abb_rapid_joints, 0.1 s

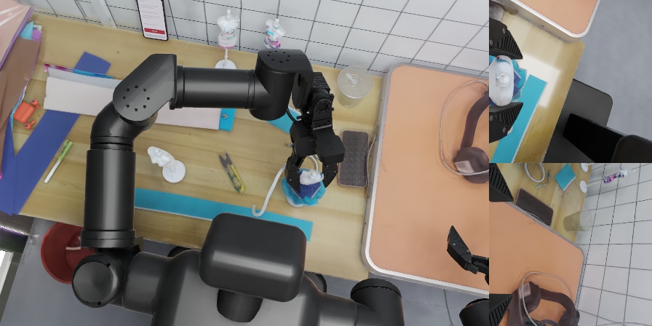R joints 26 -20 -76 -153 -1 74 95, 265 -454 263, 75 31 -59, 36 -93 -3, 108. L joints 75 169 75 -88 43 1 -77, 288 -108 213, -46 -19 -87, -38 92 0, 57. Camera 17 -6 1281, 26 5 -96, 20 -98 0
T_ROB_R: MoveAbsJ [26.0,-20.4,-75.5,-152.6,-0.6,74.4,94.7], vmax, fine, tool0;
T_ROB_R: g_MoveTo 107.8;
T_ROB_L: MoveAbsJ [75.5,168.6,74.9,-88.3,42.6,1.4,-77.5], vmax, fine, tool0;
T_ROB_L: g_MoveTo 57.2;

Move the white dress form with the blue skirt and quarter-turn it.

T_ROB_L: MoveAbsJ [75.2,168.5,75.1,-88.4,42.8,1.5,-77.7], vmax, fine, tool0;
T_ROB_L: g_MoveTo 16.8;
